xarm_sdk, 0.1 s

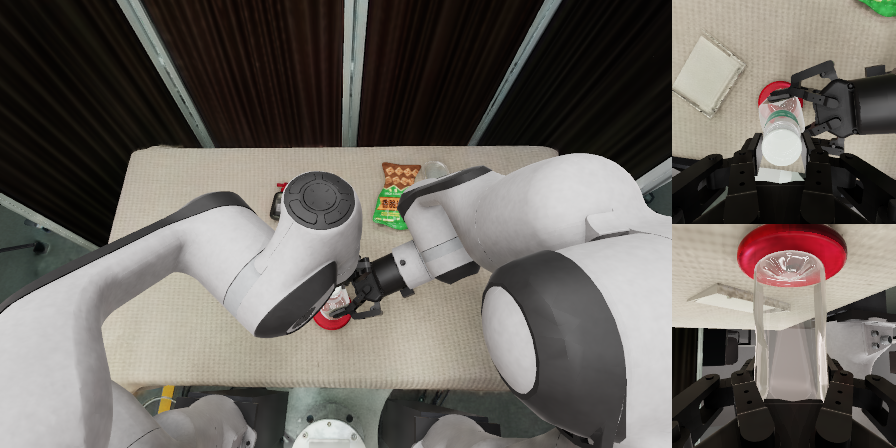R 272 20 105, -38 86 -34, -92 -40 0, 50. L 275 21 231, 0 -1 -100, 21 -98 1, 34. Camera 113 -7 876, 39 4 -92, 7 -100 -1
right.set_servo_cartesian([272.4, 19.8, 105.4, 179.2, 70.1, -67.2])
right.set_gripper_position(499)
left.set_servo_cartesian([274.5, 20.9, 231.2, 179.6, 0.1, 12.4])
left.set_gripper_position(343)

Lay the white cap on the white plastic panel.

right.set_servo_cartesian([272.2, 19.9, 105.5, 179.0, 70.1, -67.4])
right.set_gripper_position(102)
left.set_servo_cartesian([272.2, 20.5, 233.6, 180.0, 0.0, 25.1])
left.set_gripper_position(4)
